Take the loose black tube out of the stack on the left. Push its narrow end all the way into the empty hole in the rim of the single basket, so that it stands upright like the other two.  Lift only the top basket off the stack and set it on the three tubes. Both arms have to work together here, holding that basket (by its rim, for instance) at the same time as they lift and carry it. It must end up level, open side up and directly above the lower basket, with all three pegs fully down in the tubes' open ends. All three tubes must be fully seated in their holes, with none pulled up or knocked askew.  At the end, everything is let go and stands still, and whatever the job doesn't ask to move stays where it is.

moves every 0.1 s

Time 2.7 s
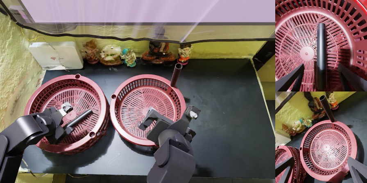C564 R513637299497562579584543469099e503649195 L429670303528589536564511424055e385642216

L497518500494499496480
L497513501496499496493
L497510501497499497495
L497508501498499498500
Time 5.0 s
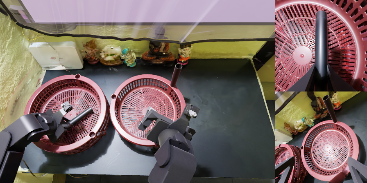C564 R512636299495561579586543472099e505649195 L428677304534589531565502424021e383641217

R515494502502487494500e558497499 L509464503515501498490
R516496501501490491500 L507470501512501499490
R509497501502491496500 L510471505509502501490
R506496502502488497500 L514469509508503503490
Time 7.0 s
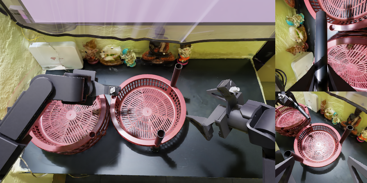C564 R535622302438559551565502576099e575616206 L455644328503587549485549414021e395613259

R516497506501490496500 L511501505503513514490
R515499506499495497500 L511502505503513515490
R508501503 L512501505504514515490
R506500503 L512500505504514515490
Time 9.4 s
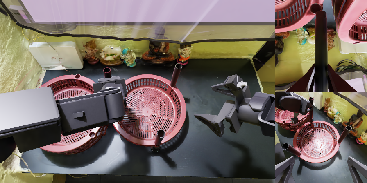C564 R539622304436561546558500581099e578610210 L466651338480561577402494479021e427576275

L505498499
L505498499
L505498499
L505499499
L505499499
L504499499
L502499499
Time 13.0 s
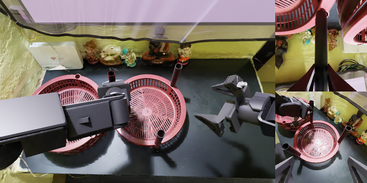C564 R539622304436561546558500581099e578610210 L470652337481557580402494481021e428579274

L493519488503499499490
L492520484504499499490e483530495
L492520482504499498490
L491520482502499497490
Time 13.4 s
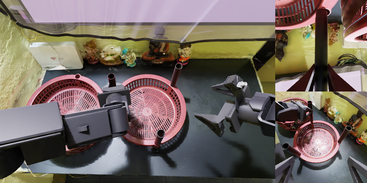C564 R539622304436561546558500581099e578610210 L470652335482546587402497481021e425586273

L491518486500499498490
L492525484497500499490
L492532482494500500490
L492534481492499500490
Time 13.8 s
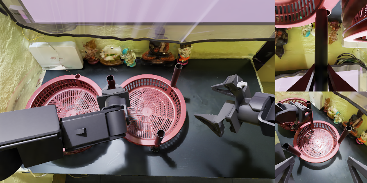C564 R539622304436561546558500581099e578610210 L470652334483543589402500481021e423589272

L492537479492499500490
L491542477491499500490
L491547474489499501490
L491546474489499501490
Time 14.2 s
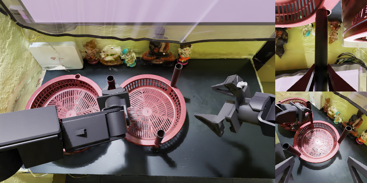C564 R539622304436561546558500581099e578610210 L470652334483542589402500481021e423589272

L491546474489499500490
L493526487493499500490
L495506500496499500490
L495507499496499499490
L494509497
L493510497
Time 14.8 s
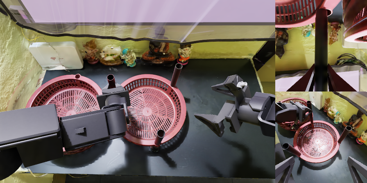C564 R539622304436561546558500581099e578610210 L470652334483544588402501481021e423588272

L493510497
L493510497
L493510497
L493510497
L494509497
L494509496
L494509497
L494509497
L494509497
L494509497
L494509496
L494509497
L494509497
L497502501497500502490
L500495506496500503490
L499493508494500503490
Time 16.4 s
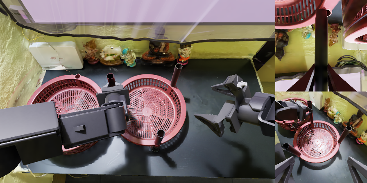C564 R539622304436561546558500581099e578610210 L470652335483548586402500481021e423585273

L497492510493500503490
L497492510495500503490
L497492510497500503490
L501493508499501502490
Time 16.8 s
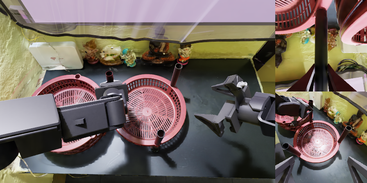C564 R539622304436561546558500581099e578610210 L468653337482557580402495481021e425581274

L501495506500500502490
L502496505
L502497504
L500499503
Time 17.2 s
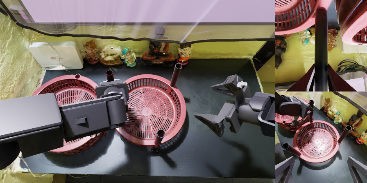C564 R539622304436561546558500581099e578610210 L468653337481557580402495481021e426580274

L500501501
L500502500
L500503500
L499505500
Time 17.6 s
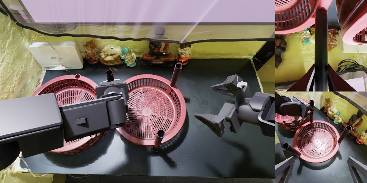C564 R539622304436561546558500581099e578610210 L468653338481557580402495481021e426580274

L499506499
L500507499
L500507499
L500507498
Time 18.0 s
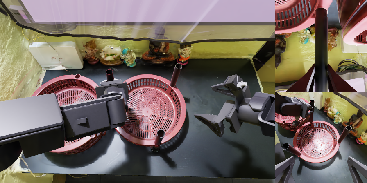C564 R539622304436561546558500581099e578610210 L468653338481556581402495481021e427580274

L500506497
L500506497
L500506497
L500506496
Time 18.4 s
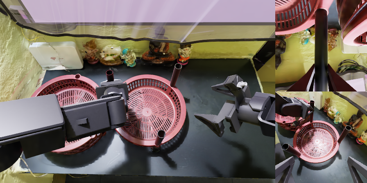C564 R539622304436561546558500581099e578610210 L468654338481556581402495481021e427581274

L500504497
L500503498
L500503498
L501503498
L501503498
L501503498
L500503498
L500503498
L500503498
L500503498
L501503498
L499505494502501500490
L498507490505501499490
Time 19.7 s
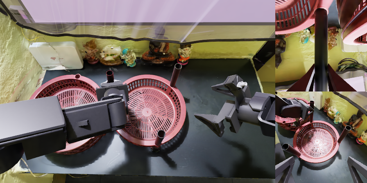C564 R539622304436561546558500581099e578610210 L468654337481552583402494481021e427583273

L498509485507500498490
L495511484506499497490
L496512484504500497490
L496513485503500497490
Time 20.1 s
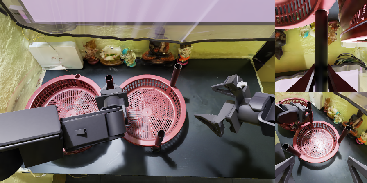C564 R539622304436561546558500581099e578610210 L468654334482540590402498481021e423589272

L496519484499500498490
L495525484494500499490
L494529483492500499490
L494532481492500499490
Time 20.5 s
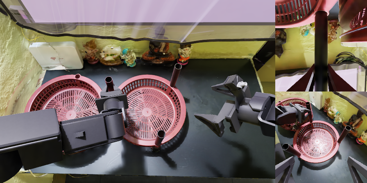C564 R539622304436561546558500581099e578610210 L468654333483538591402500481021e422591271

L493536479491500500490
L493536478491500500490
L493536479491499500490
L493535479491499500490
L496516491494499500490
L500496504498499499490
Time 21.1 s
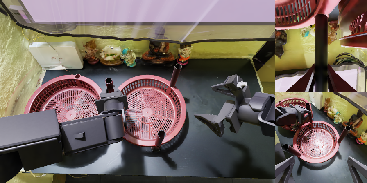C564 R539622304436561546558500581099e578610210 L468655333483539591402500481021e422592271

L500497503
L498499502
L498499502
L498499502
L498499502
L498499502
L498499502
L498499502
L498499502
L498499502
L498499502
L498500502
L498499502
L498499502499499499526
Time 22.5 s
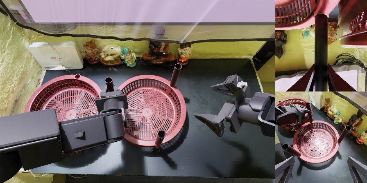C564 R539622304436561546558500581099e578610210 L468655333483540590402500481022e422591271

L498499502499499499526
L498499502499499500522
L498491507
L499490508
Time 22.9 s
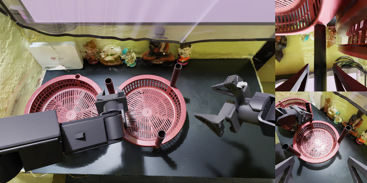C564 R539622304436561546558500581099e578610210 L468657332482543589402500481045e422592271

L500490507
L500492505
L502493497501500498500
L503492491501499497500
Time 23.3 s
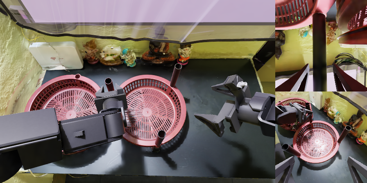C564 R539622304436561546558500581099e578610210 L467655334481540590402499480045e422591272

L507489478501498493500
L505487470502497490500
L501494470501497486500
L497496475502496484500
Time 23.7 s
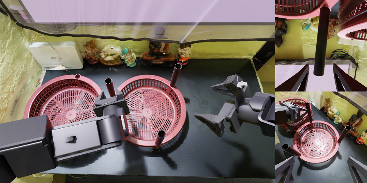C564 R539622304436561546558500581099e578610210 L468647325481535592404513475045e414599269

L489496484503494482500
L486499488504493481500e471523487
L483499491505492482500e472522486
L483498492505493482500
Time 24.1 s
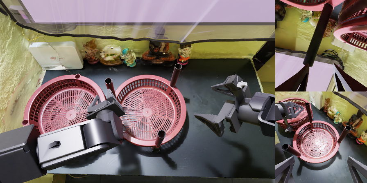C564 R539622304436561546558500581099e578610210 L464646322481533592413539468045e404607264

L483497491506493482500
L482497491506492482500
L482497492506492482500
L483496492506492482500e482528474
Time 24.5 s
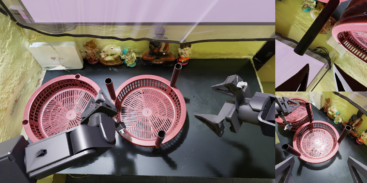C564 R539622304436561546558500581099e578610210 L458644320478529593430562465045e396615258

L482496492506492483500e483529471
L483500489505492481500
L482497491506493482500
L479495493507492483500
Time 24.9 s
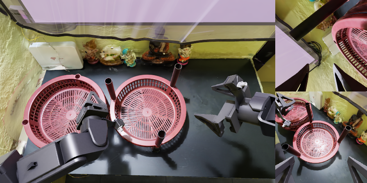C564 R539622304436561546558500581099e578610210 L453643318476527593449578464045e392623250

L479495493507491483500e489522471
L481497491506492483500e493524468
L482499490505492481500
L484495491507492482500
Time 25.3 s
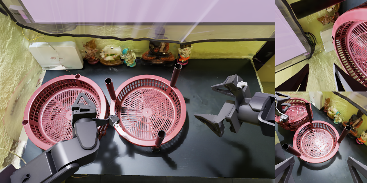C564 R539622304436561546558500581099e578610210 L446641315471524593477592469045e388631238

L481493494507492483500
L479496493506492484500e498518470
L478496492507491484500e501519468
L481498490506490481500
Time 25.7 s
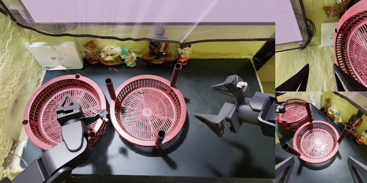C564 R539622304436561546558500581099e578610210 L437640314465522591502597477045e387637229

L490494491506493481500
L488492493507493481500
L485494492507492482500e509513473
L486498491506492482500e513514472
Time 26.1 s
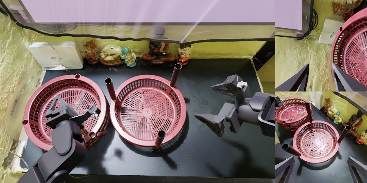C564 R539622304436561546558500581099e578611210 L432638312461522589528595488045e388641221

R494501501500503501500 L486500489507491481500
R487502503500505502500 L483501491507492482500
R471504502500507503489 L481504492506492483500
R457508502499510505489 L483506491505493484500
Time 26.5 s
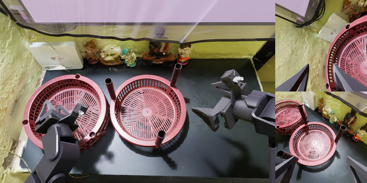C564 R536622307442562553568502573091e575614210 L425639309457523587551586502045e391644213

R458507498499505505494 L490505493503495488500
R460503499500506505491 L489504493503495489500
R463503503499511505491 L488504493505494487500
R458506499500508506495 L487505492504494488500
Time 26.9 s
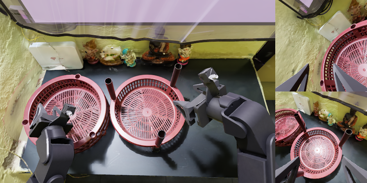C564 R524624310447560560578507562078e565624211 L420640308455525586563577511045e393645208

R454506499500507506491 L488508492503495488500
R458506501498510506491 L486506493504494487500
R457504499499508506495 L486506493503494488500
R454506498499508506491 L487506493504494488500
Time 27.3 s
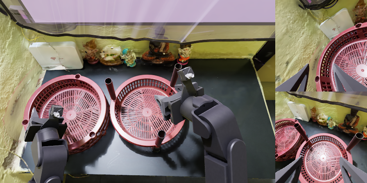C564 R512625313454557568587513548067e551633213 L415642306453527584574564520045e394647204

R456507499498510505491 L486506492505494487500
R455505499498508506494 L487507492503494488500
R454505499499507506491 L487506492503494488500
R457507500498510506491e456515501 L486504493505494487500
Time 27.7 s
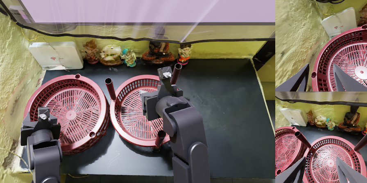C564 R500628316464557574593518532053e536640215 L410645304452531582582550529045e396647201

R457507498498508507495 L487502493505494489500
R455510498499507506495 L486503492505494488500
R459514500498509505495 L486503492506493486500e499501493
R461516497497505505500 L486502492504494489500e497500494
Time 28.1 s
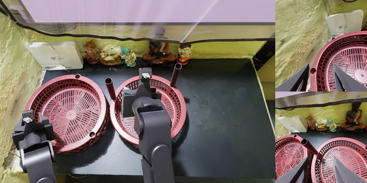C564 R486629318470555578595524519046e521643216 L406647302451534580586533539045e397648198

R463523498497504505500 L487502493504495490500
R469531500496506503500 L482502492506493487500
R467532497495503503500e483503496 L483503491505494489500
R464531497495503504500e486501498 L485502492505494489500
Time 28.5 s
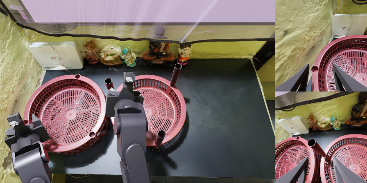C564 R476636320475554580595529511046e512644215 L400649301451536579587517547045e397648196

R467531498496504502500 L485502492506493487500e498500493
R473530499496503502500 L486501492505494489500e497500494
R467529496496501503500 L487501493505495490500
R474531496496502502500e493500500 L483503492505494490500
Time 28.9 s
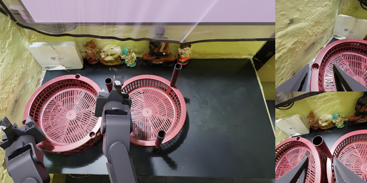C564 R470643322478554581595530506046e507644216 L397651300452539578585500552045e397648195

R477531495496502502500e498499502 L483503492504494491500
R482521495497499500500 L491501494503496494500
R494518497 L494502495503496494500
R494517498 L497506496503496492500e500500496
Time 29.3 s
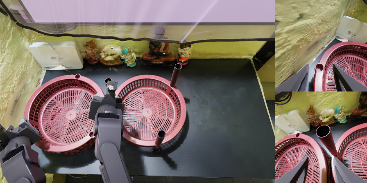C564 R464651322480555581595532502046e506644217 L393653299451541577581488558045e397648193

R493518497e508499504 L496507495503496493500e499500496
R491515497e510498506 L497505496502498496500
R495513498 L496505496501498496500
R499507502 L496505496501498496500
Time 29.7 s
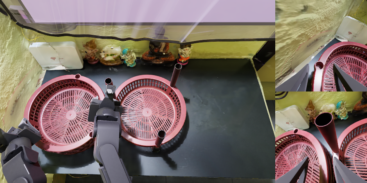C564 R462655321479556580595532502046e509644218 L392655298452542577578481559045e398649193

R497507500 L495506496501497497500
R496508500e507498506 L499508496501498496500e500500496
R496509500e509497507 L500510496501498495500e499500497
R499506500 L499507496
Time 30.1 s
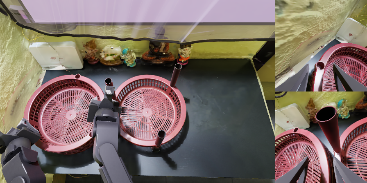C564 R461657321479556580595532503046e510643219 L392656298452543577575475561045e398649192

R500504500 L499505496
R498502499 L499504496
R498502499 L499504496
R498502499 L499503497
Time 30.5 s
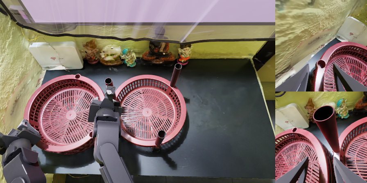C564 R461658322479556580595532502046e511643219 L392657297452543576575475561045e398649192

R498502499
R499501499
R499501500
hold
R499503500 L500503500
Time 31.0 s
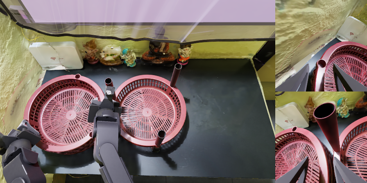C564 R461658321479557579595532502046e511643219 L392657297452543576575475561045e398649192

R499505500 L500505500
R498510499 L501512500
R498513498 L502515500
R498513496e505499502 L502513500
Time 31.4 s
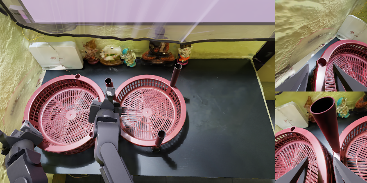C564 R461661322479556580594533502046e511643219 L392661298452542577576476561045e398649191

R498513495e506499502 L502511499e497500502
R500511497 L503509500e497500503
R502509500 L504507502
R500509499 L501507502
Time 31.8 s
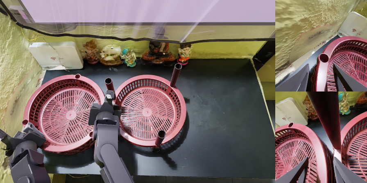C564 R460664321479556580595532502046e512643220 L393664297452543576575475562045e398649191

R500507499 L500505502
R499507498e505498503 L500505501
R499507498e506498504 L501505501
R501505499500500499460 L502506501499500499460e496499503
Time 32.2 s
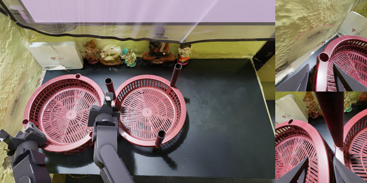C564 R459667320478557579594533503039e513642220 L393666298452543576575475561038e398649191

R503502501500501500460 L501506500499500499460e496499503
R501500501500500500468 L500502502500501501470
R503500501500501500478 L497502501499500501477
R503500501500501500478 L497502501499500501477
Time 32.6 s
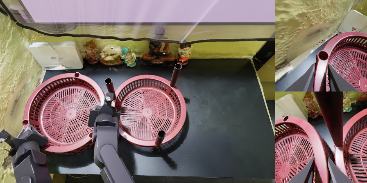C564 R459667320478556580594533503022e513642220 L394666298452543577575475561025e398649191

R503500501500501500478 L497502501499500501477
L497502501
L497502500
L498502500
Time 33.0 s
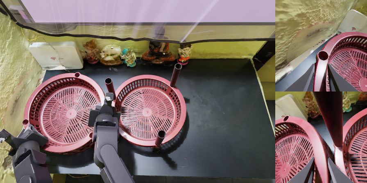C564 R459667320478557580594533503022e513642220 L394666298452543577575475561024e397648192

L498502500
L499502500
L499502499
L499502499
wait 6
R500496500 L500496500
R500491500 L500491500
R499478501 L500480500
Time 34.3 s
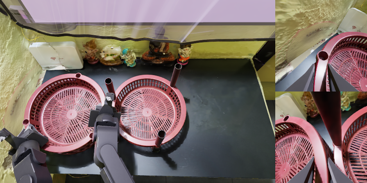C564 R460668320479559578595532501022e513642221 L394666298453546576576477561024e396648193

R499466502 L500468500
R499449504506500501490 L499454503507500500490
R499436507510500501490 L500443506510500500490
R503429506512501501490e510493515 L503437508511502500490
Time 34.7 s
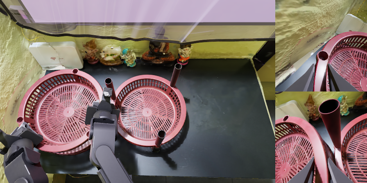C564 R460655319480558579595532500022e514642222 L394654298453544576576477560024e393648195

R508428503513503501490e510492515 L506436510513504500490
R514430500513505502490 L510436512513506500490
R518433496512507502490 L513437513512507500490
R527444493510509502490 L520446516510510500490
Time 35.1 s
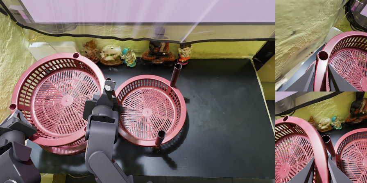C564 R465637318487551585595532496022e516640225 L398638302459537583581472552024e390647201

R532453492509510503490 L526453517509511500490
R536471490506511503490 L530467517506511501490
R538482489505511503490 L533477516505512501490
R533490489503510502490 L528486512503510500490
